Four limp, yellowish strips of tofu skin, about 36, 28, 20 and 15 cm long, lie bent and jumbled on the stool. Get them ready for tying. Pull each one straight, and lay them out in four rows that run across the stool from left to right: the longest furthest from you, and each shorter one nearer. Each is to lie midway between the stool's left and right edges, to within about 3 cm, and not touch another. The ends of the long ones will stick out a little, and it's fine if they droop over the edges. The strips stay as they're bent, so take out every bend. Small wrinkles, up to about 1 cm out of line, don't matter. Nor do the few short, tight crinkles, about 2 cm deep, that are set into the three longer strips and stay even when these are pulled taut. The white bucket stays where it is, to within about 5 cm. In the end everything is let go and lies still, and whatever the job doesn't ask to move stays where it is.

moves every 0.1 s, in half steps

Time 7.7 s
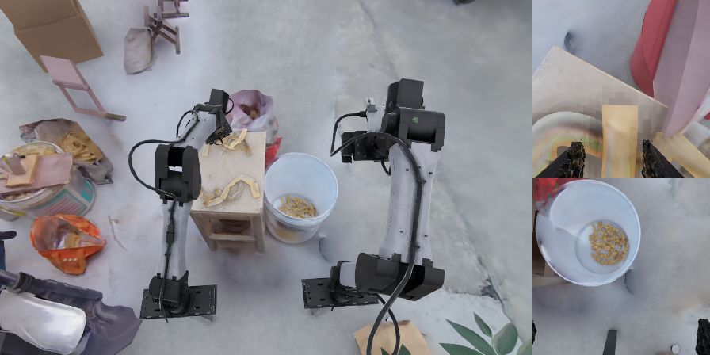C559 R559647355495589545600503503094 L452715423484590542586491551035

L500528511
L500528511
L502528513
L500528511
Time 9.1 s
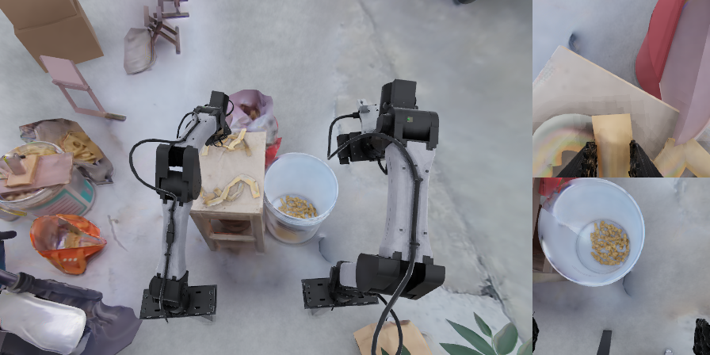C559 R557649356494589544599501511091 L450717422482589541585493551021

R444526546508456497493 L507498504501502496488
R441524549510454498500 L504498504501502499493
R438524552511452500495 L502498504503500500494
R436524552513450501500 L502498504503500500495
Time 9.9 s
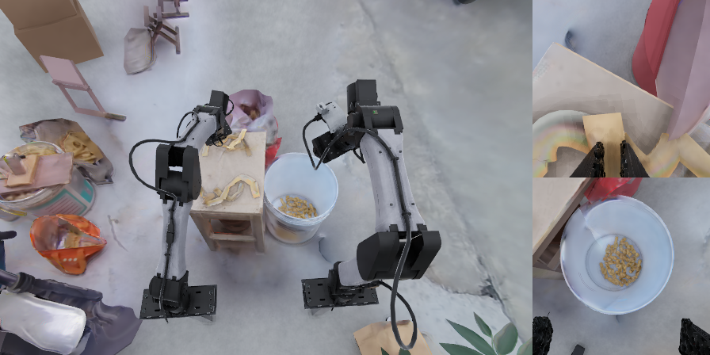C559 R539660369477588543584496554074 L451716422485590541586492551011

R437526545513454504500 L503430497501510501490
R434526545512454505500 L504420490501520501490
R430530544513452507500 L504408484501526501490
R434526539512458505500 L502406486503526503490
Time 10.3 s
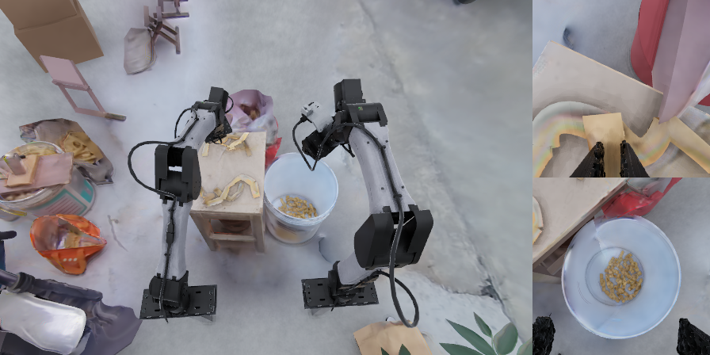C559 R533664375470586541574493567073 L453713421487591539589493546011

R429532541510454507491 L505390486507532501490
R427534544512452505491 L508382486510538501490
R436528536510458507500 L505394486510534501490
R431530540512454508500 L504404481507540501490
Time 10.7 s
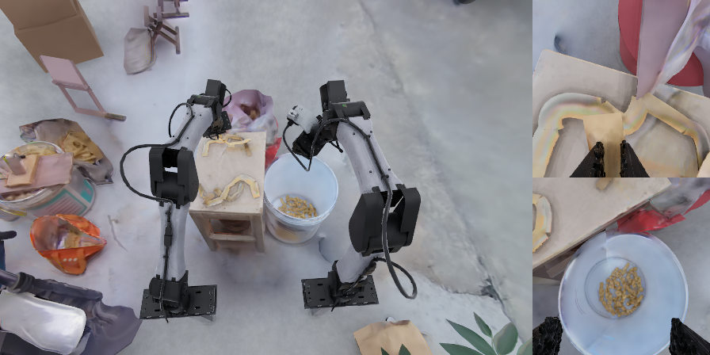C559 R525672380463586536559492580064 L455704420494591541594492532011

R428526542515450511500 L500418473506546503490
R438516535513458509500 L498436473503538503490
R432516538515454511492 L499440469503542503490
R428512540516450512492 L504440469503548503490
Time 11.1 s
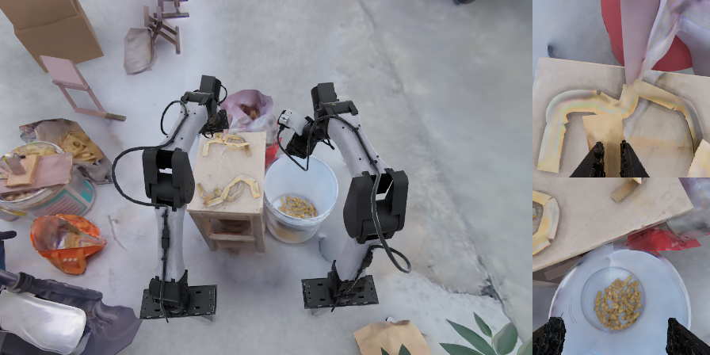C559 R519679384457585530545492589061 L456699418500591542599493515011

R423516546518444513492 L507444463503554503490
R424526541515442514500 L507444460504558504490
R440516524510454512500 L503448467506544503490
R446508518510456512495 L504452469506544503490
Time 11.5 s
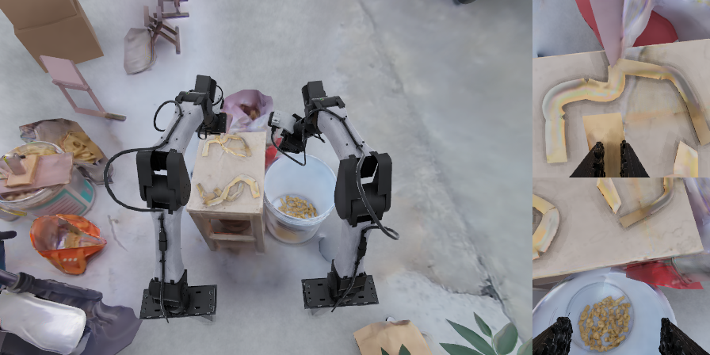C559 R511685392448582522522488597052 L458696413510591539599494490011

R448504515510456512495 L506456470506544503490
R451506512508458512500 L504460469504540501490
R456516500502458513500 L503458467504542501490
R459518492498460511500 L503458467506540500490
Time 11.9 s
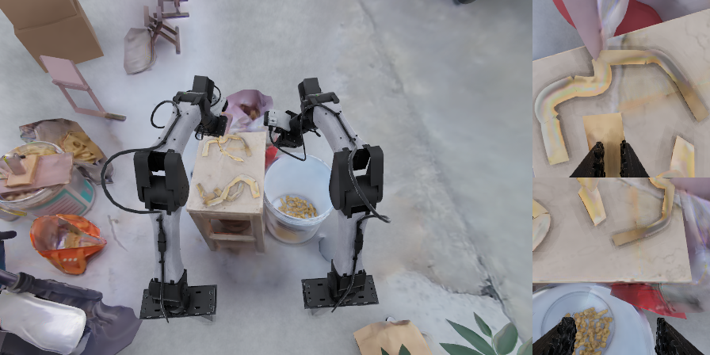C559 R507687397443580519506481598048 L459696411516592536596494472011

R461514489498462511500 L503458467506538500490
R468508484496468510500 L503458470506532500490
R469508480493468510493 L503458473506532500490
R469508480493468510493 L503460470506534500490
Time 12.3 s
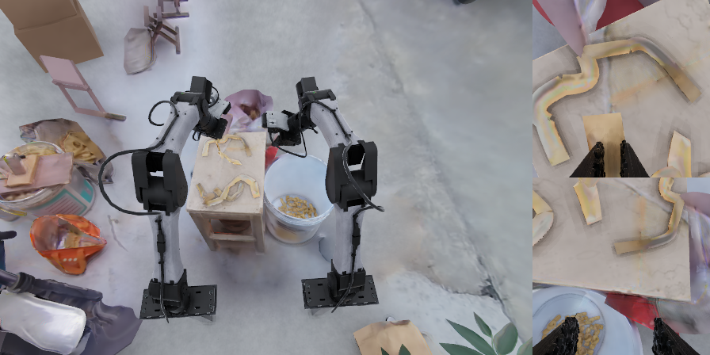C559 R505688399440579514494478597044 L460696409521592533591494458011

R469512480492466512500 L503460470506534500490
R472514477491470510500 L502460472507530498490
R475512474491472510500 L502460472507526498490
R476506473489480509500 L499460475506520497490
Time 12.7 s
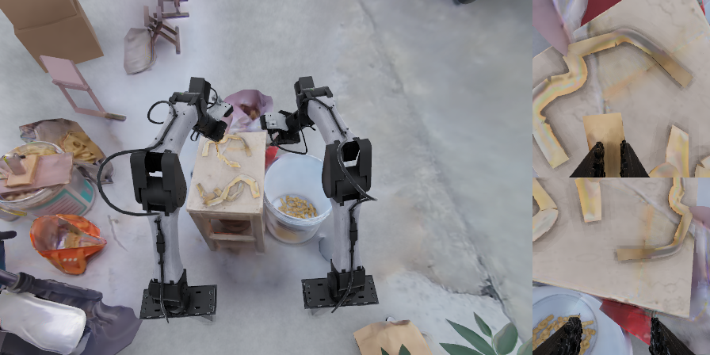C559 R504690399438578509484476596042 L461696407524592531585495448011

R479502473488486510500 L499458480506514497490
R481500474488490510500 L497460483506508497490
R482500475486492509500 L497460486506506497490
R482500478488492508500 L497458486506504497490
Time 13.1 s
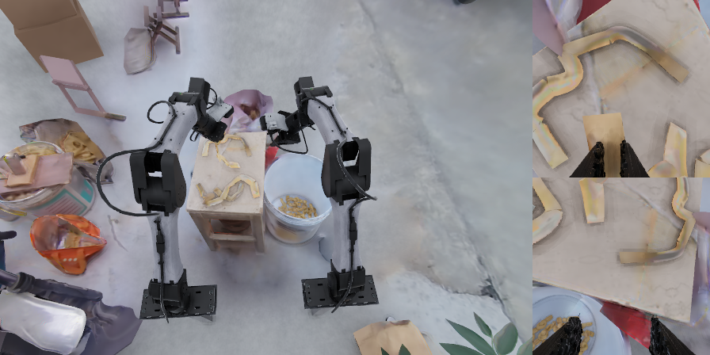C559 R503690399437578507481476595042 L461695406526592530583495445011

R482502478488492508500 L497458486506504497490
R484504479488494508500 L497462489506504497490
R489502482490496505500 L498476490
R494500489494498503500 L500496494
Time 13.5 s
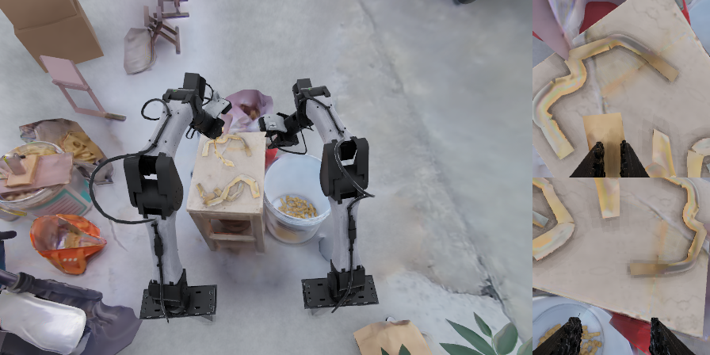C559 R501691396435576501479480596042 L460689405528590533582496443011

R497496497 L501510496
L501514499
L500512500
L500510503
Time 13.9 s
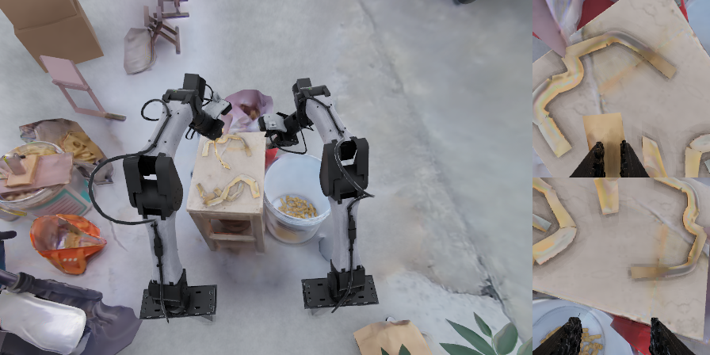C559 R501690396434575501479481596042 L460689404528591532582495443011

L500508503
L500506503
L500506503
L500506503
L500506503
L500506503
L500506503
L500506503
L500506503
L500504503
L500504503
L500504503
L502500504499496501490
L506494505
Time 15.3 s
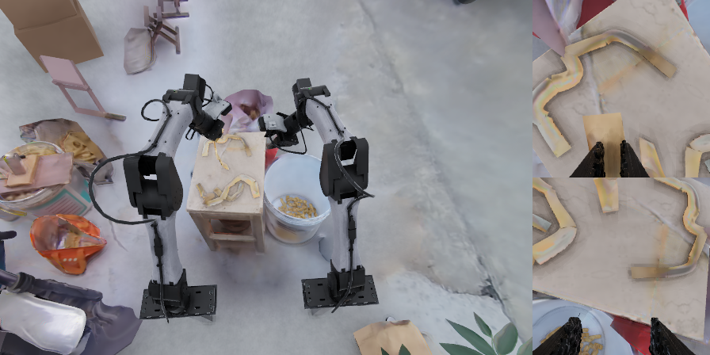C559 R501690396434575500478481596042 L460690404528591532582495443011

R500502500 L514488508500486500490
L520478511501478501490
R497504500501498496500 L532480510500468503490
R497506500 L543482515500462503490
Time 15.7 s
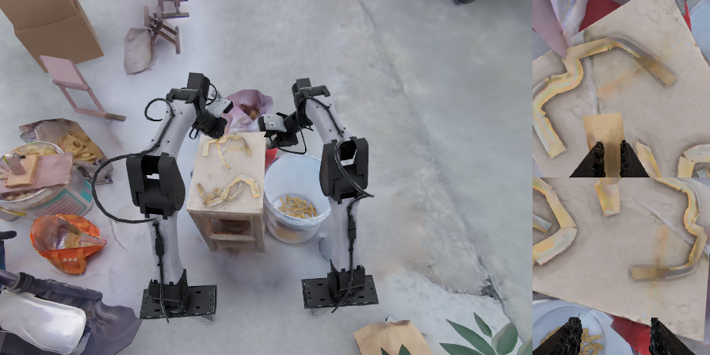C559 R500690396434575500478481596042 L463689405525591533587494450011

R489510500504496493500 L529498516500464503490
R486512501504494490500 L509516514497464503490
R473520502505494488500 L472538512493472505490
R465526503505492486500 L449552510490478505490
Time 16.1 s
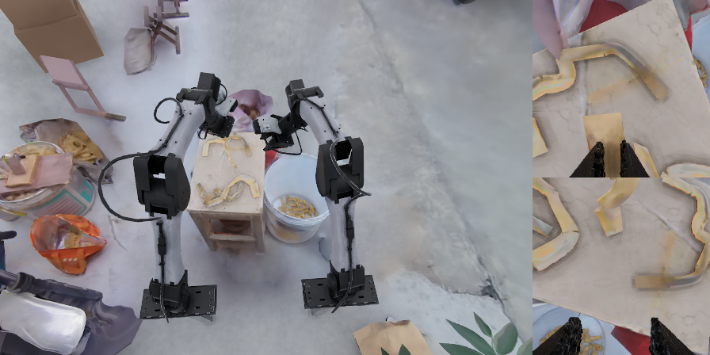C559 R497692395436577498475481595042 L466690406521592534592493461011

R456534503506492484500 L438568505487486505490
R449536508509494484500 L426578500483490506490
R465526508508498488500 L443562499487494505490
R461526513509500490500 L457566499486500503490
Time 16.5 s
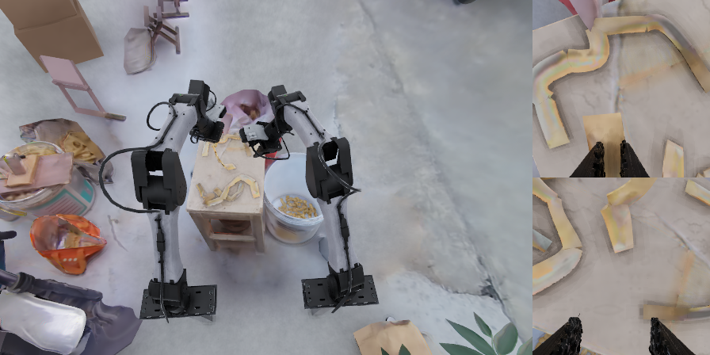C559 R488698393442581494466482592042 L456700406518594528595492468011

R460526517509500490500 L469566496486504503490
R467524518509502490500 L477556495487506502490
R467524515508502491500 L484552496489506500490
R474518517508502491500 L484542496492504500490
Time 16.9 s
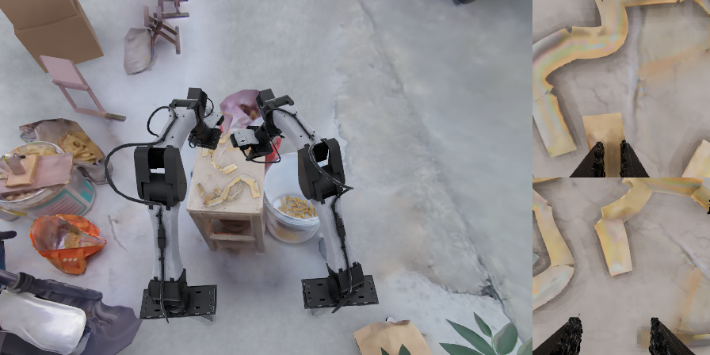C559 R482703392445583494463483591042 L452710406517596521594490468011

R480514519507504493500 L487536499492504500490
R482512519508504494500 L490532499494502500490
R486510515505504494500 L493528502494502500490
R489506515507504495500 L496518502
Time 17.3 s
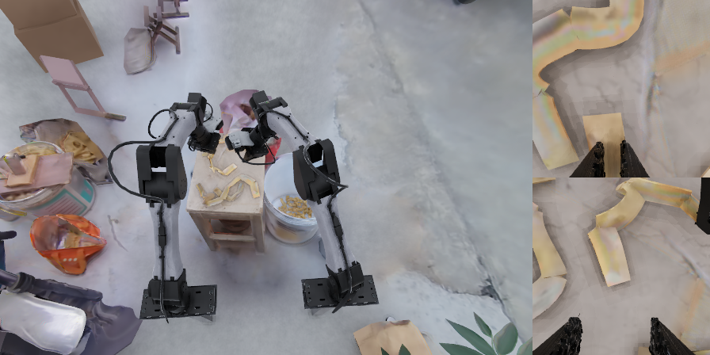C559 R478705392447585494461483591042 L451716405517597516594489468011

R491506516507504495500 L497516503
R492506514507504495500 L496514504500502500490
R492506514506504497500 L496516504
R494504516506504497500 L497520503
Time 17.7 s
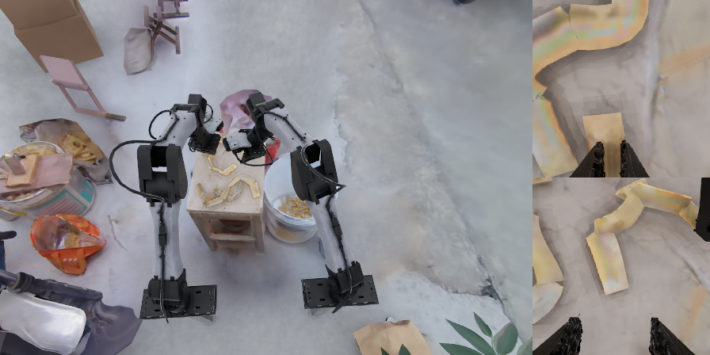C559 R477706392448585494461483590042 L451717405517597516594489467011

R495502517506504497500 L496520502
R495500517506504497500 L497518500
R499498516506504497500 L497516497
R501498514506504497500 L497516494
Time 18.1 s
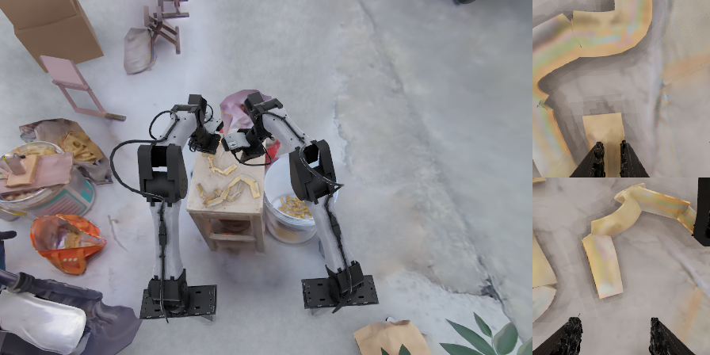C559 R476707393449586495460482590042 L451718406517597517594489467011

R502498513504506498500 L497514494
R501498514504506498500 L497514494
R500498511 L497510494
R500498508 L498508496
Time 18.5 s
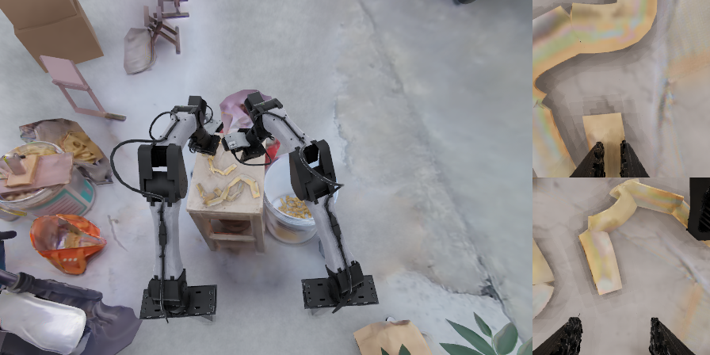C559 R476707393449586496462482591042 L450719405517597516594489467011

R500498506 L500504497
R499496504
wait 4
R497500497500498500500
R496504496
R491508495501496499500
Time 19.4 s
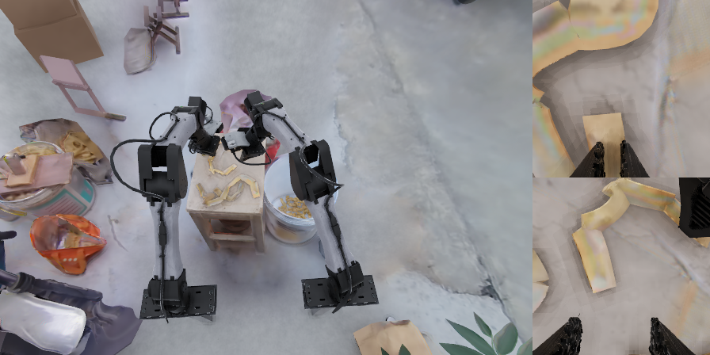C559 R476707394449586497462481591042 L450720405517597516594489467011

R488512492501494499500
R490514491500494497500
R490516491500494497500
R490520491501494496500
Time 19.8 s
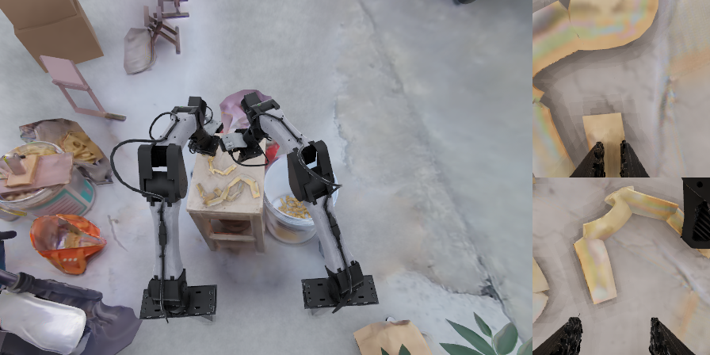C559 R474707393450587497461481590042 L450720405517597516594489467011

R491520492501494496500
R490522491501492496500
R491524489500492497500
R493524490500492497500
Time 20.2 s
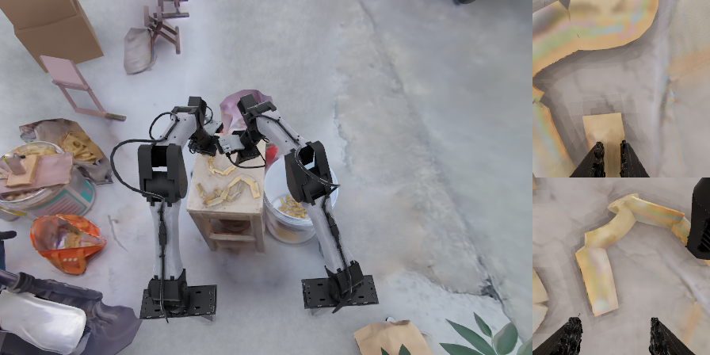C559 R472708392451587496459481589042 L450720405517597516594489467011

R493524490500492497500
R491524489501492496500
R491526489501492496500
R491526489501490496500
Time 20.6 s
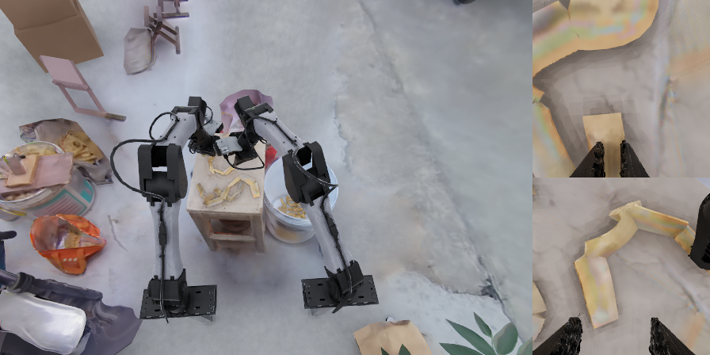C559 R470709391452587496457480588042 L450720405517597516594489467011

R492528488501490496500
R495530490500492494500
R497530492501492496500
R497532492500492497500
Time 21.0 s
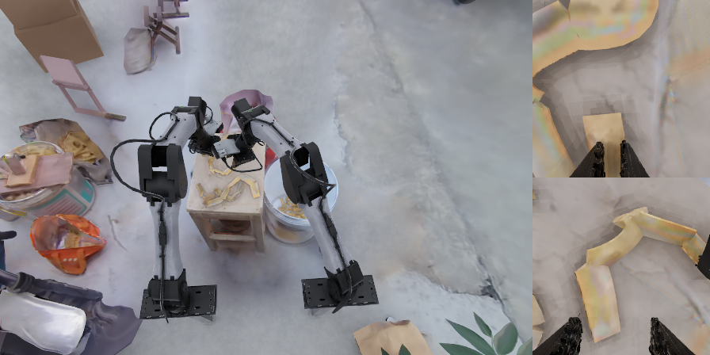C559 R468711390453588496455480587042 L450720405517597516594489467011

R500528492500492497500
R502534491498494496500
R504538490497494497500
R505538488497494497500
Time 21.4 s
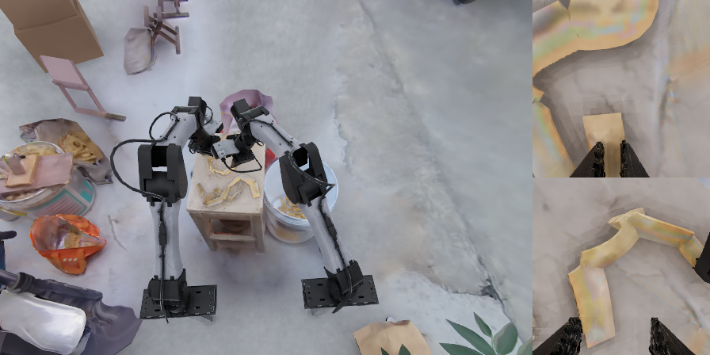C559 R468712391452588497455479587042 L450720405517597516594489467011

R507542487496494496500
R507542487496494496500
R505540488497494497500
R507542487497494497500
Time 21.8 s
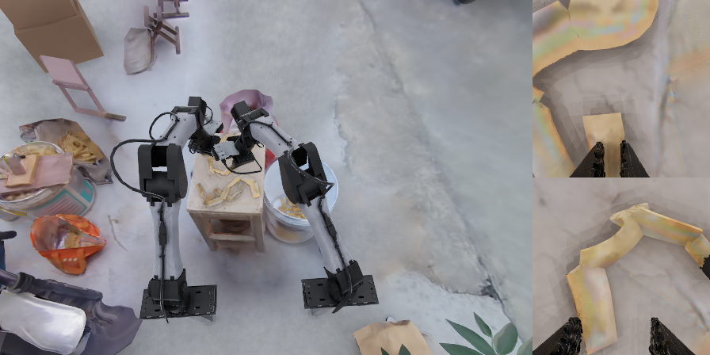C559 R468714391452588497455479587042 L450720405517597516594489467011

R507544487497494497500
R507538487497494497500
R505538488497494497500
R507540487497494497500
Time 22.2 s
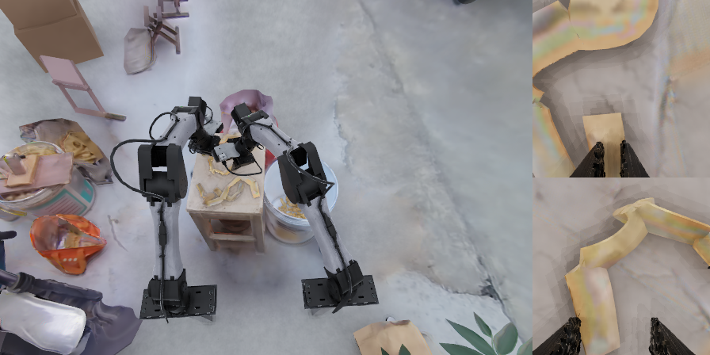C559 R468716391452588497455478587042 L450720405517597516594489467011

R507542487496494496500
R508544486496494496500
R507544487496496496500
R500500500500500500500
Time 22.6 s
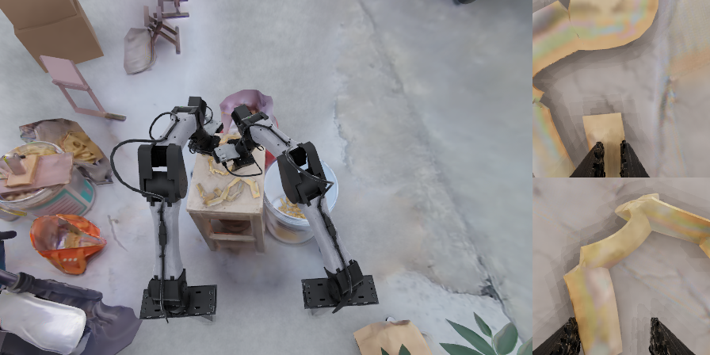C559 R468718391452588497455479587042 L450720405517597516594489467011

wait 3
R501506499
R501508499
R503514497499500499494
R503520497499500499494
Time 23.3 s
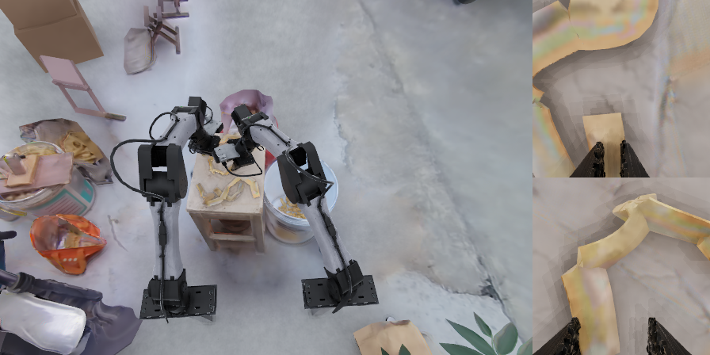C559 R468718391452588497455478587038 L450720405517597516594489467011

R503522497499500499489
R503524497499500499492
R505526494497500497486
R505526494497500497490
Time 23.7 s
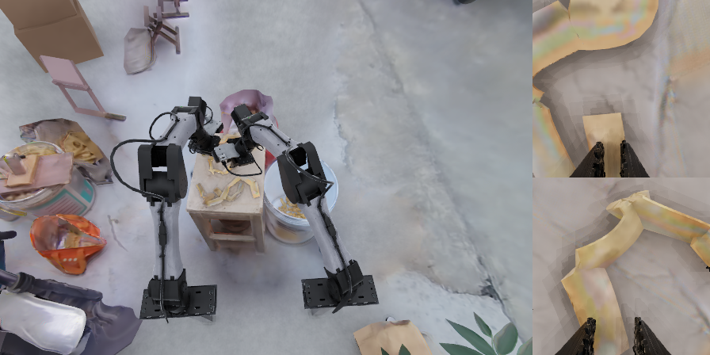C559 R467718392452587498455477586022 L450720405517597516594489467011

R505528491496500499486
R505530491496500499490
R507530490494500497490
R508532488493500496494 L500500494
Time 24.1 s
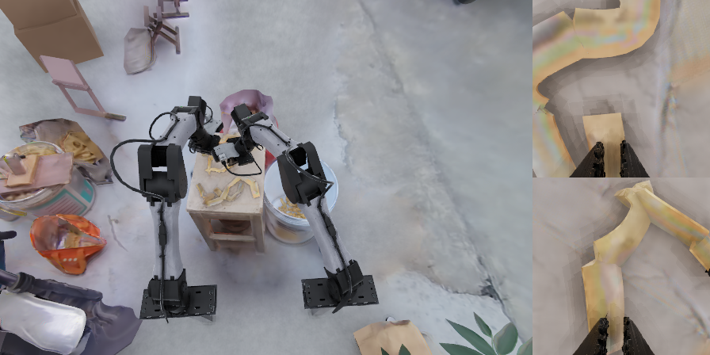C559 R467717393451587499455475586011 L450719406517597517594489467011

R509532487494500495489 L500500494
R511532485494500495490 L501500496
R516522485491502495490 L501492496497494500490
R522510482491504495490 L501482496497486500490
